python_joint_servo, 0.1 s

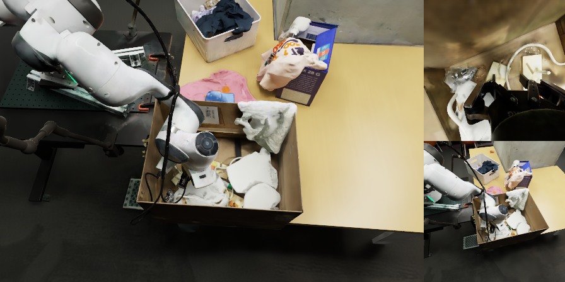R joints -54 60 21 -89 -31 128 2, 484 -365 29, -26 7 -96, 32 95 -2, 70. Camera 621 -731 1046, -5 46 -89, 99 10 0
arm.servo_j([-0.934, 1.041, 0.364, -1.550, -0.545, 2.229, 0.028])
arm.gripper.move(0.070)

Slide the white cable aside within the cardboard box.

arm.servo_j([-0.952, 1.015, 0.379, -1.589, -0.568, 2.241, 0.013])
